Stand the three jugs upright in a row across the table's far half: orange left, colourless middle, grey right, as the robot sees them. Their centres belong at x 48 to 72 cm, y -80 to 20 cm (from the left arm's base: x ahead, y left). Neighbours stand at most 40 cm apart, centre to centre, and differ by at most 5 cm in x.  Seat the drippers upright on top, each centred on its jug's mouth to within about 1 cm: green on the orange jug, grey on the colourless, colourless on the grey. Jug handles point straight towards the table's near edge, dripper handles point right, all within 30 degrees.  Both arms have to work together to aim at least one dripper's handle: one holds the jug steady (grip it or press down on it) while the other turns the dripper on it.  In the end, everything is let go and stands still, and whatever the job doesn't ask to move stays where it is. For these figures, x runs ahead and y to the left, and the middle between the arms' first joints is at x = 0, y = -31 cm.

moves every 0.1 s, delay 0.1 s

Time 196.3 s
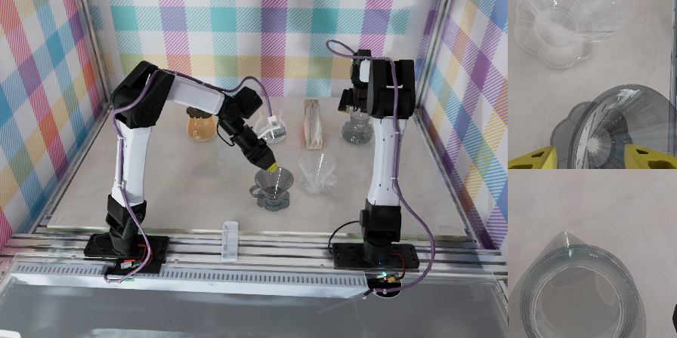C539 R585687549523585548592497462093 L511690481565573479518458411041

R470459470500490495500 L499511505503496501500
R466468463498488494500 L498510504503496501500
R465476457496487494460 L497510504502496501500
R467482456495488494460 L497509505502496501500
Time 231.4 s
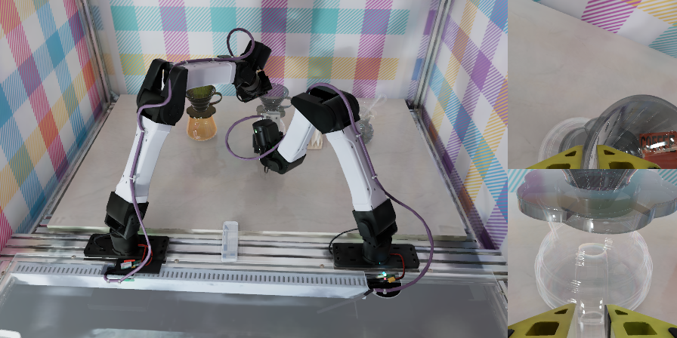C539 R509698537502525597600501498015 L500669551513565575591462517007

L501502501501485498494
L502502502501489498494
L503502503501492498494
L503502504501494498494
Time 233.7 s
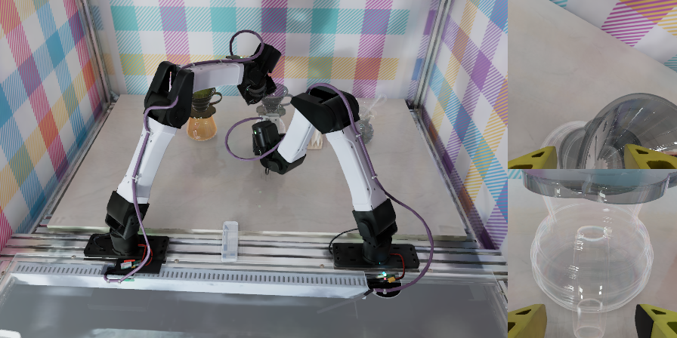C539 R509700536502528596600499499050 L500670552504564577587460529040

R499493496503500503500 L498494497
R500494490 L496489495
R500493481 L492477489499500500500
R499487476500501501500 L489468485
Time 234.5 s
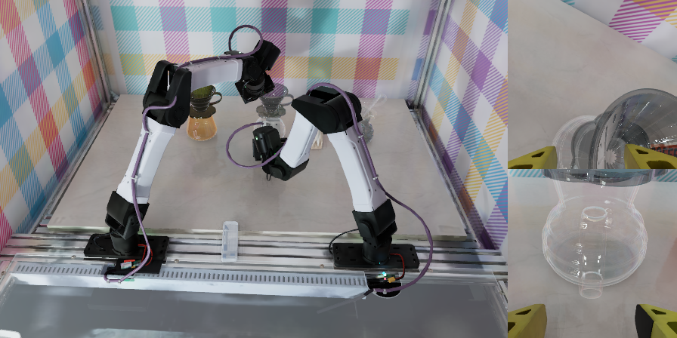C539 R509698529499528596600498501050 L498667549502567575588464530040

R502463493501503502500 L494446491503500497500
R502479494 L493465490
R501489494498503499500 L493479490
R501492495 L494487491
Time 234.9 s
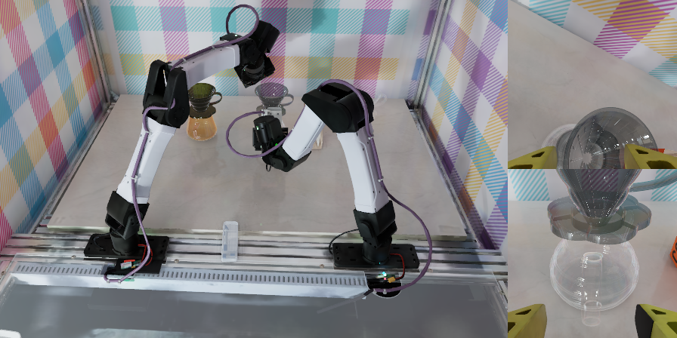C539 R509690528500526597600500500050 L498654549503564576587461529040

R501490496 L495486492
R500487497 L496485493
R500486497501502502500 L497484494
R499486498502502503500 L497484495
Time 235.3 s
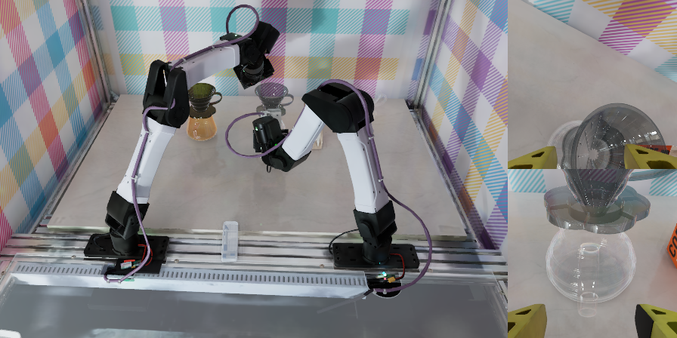C539 R510690528501528596600498500050 L498655548503566575588463529040

R499490500502501502500 L497485496
R500496501 L498489497
L499495499
L500502500
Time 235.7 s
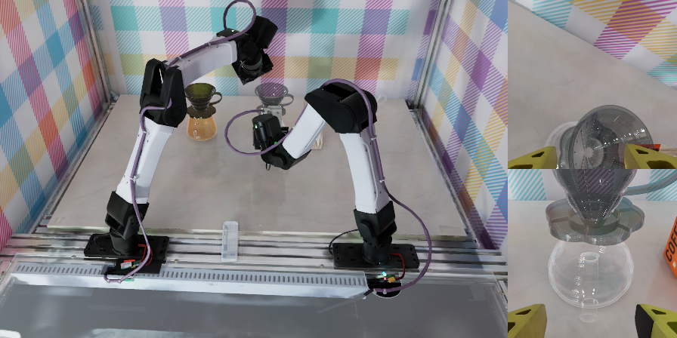C539 R510688527502526596600500498050 L497650547504564577587460529040

L501505501
R499498501 L501505501
L501505501
L501505501
L501505501
L501505501
L501504501
L501504501
L501504501
L501504501
L501504501
L501504501
L501504501
L501504501
L501504501
L501504501
L501503501
L501503501
L500501500
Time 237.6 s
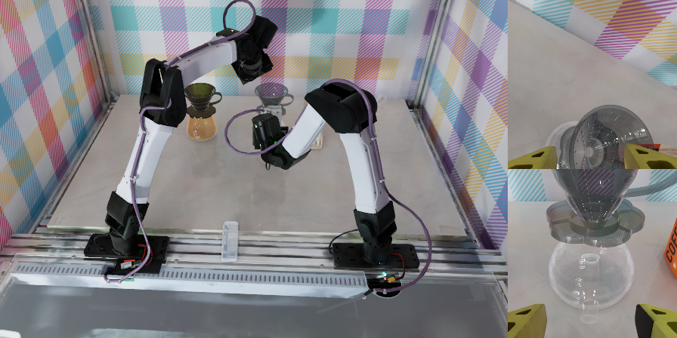C539 R509687527502526597600500498050 L497651547504564577587461529040

hold
hold
hold
hold
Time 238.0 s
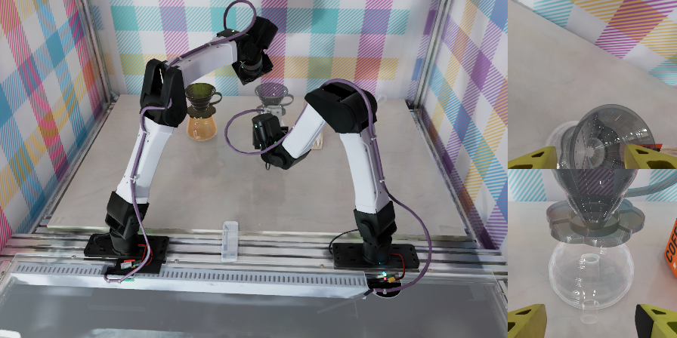C539 R509687527502526597600500498050 L497651547504564577587461529040

hold
hold
hold
hold
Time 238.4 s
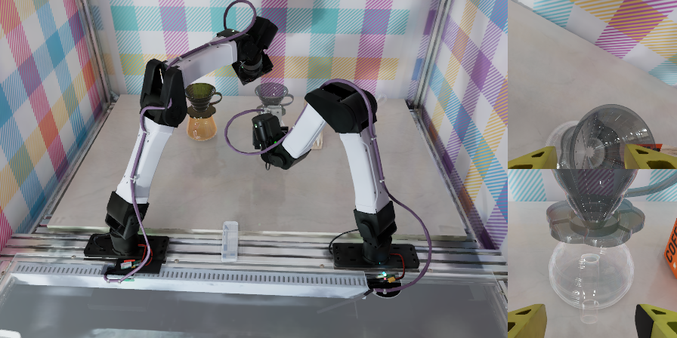C539 R509687527502526597600500498050 L497651547504564577587461529040

done
